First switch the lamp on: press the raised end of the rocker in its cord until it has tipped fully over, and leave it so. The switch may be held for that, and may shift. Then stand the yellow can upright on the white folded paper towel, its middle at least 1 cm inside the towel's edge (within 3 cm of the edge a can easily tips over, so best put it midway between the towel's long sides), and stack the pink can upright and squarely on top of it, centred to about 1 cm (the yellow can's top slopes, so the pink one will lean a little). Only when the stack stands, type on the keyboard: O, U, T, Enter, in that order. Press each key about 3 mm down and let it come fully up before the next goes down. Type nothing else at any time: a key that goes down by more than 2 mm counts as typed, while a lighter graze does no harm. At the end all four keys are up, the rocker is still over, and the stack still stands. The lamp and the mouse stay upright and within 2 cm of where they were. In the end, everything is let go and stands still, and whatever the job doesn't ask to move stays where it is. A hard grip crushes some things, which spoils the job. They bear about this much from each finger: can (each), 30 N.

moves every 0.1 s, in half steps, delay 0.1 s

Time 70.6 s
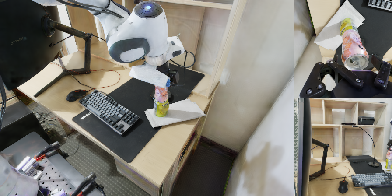C541 R514604395519590539414496551088e419490312

hold
hold
hold
hold
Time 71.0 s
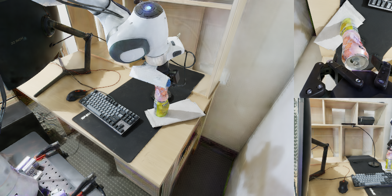C541 R514604395519590540414496550088e419490312

R494474490
R489448479
R482426467
R473410458
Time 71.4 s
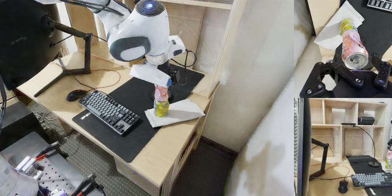C541 R514600394517590540414495550088e417489311

R444424467493502500500
R417446477486506500500
R404472482482508502500
R394492489478510502500
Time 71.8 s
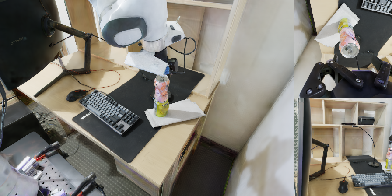C541 R508590393516591538413495550088e408486308

R391504493477510500500
R393510494475512502500
R422508488480510498500
R426514487480510498460
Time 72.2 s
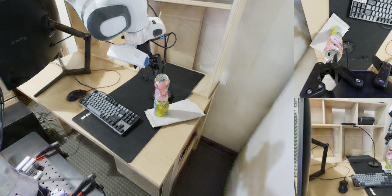C541 R493591396514595528415497552088e401484307

R426522487480510498460
R415530492477512500460
R412542496472512501460
R415550497469514500460
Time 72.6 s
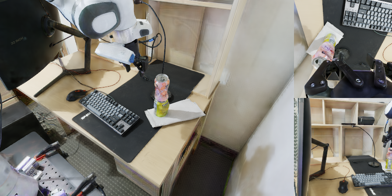C541 R482596397512598518416500554058e398484308

R422556497467514500460
R449544494477512498460
R457552499478512499462
R460560499477512500471
